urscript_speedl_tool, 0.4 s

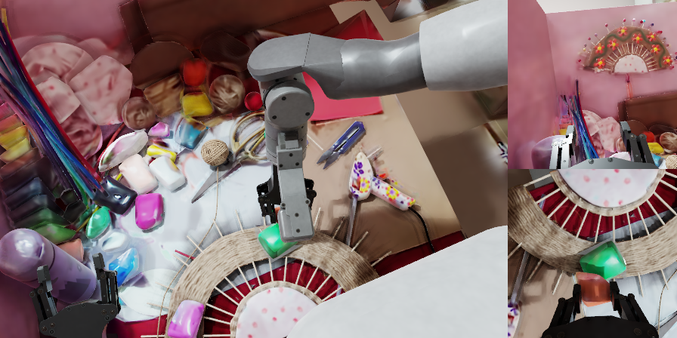R 52 763 241, 4 94 -34, -99 0 -13, 35. L -219 591 118, -23 -31 92, 97 4 25, 57. Camera 832, 0 92 39, 100 0 0

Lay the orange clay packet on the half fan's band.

speedl(in_tool([0.045, -0.050, 0.018, 0.14, 0.00, -0.36]), a=5) # right
rq_move(207) # right
speedl(in_tool([0.051, -0.068, 0.053, 0.23, 0.30, 0.02]), a=5) # left
rq_move(52) # left
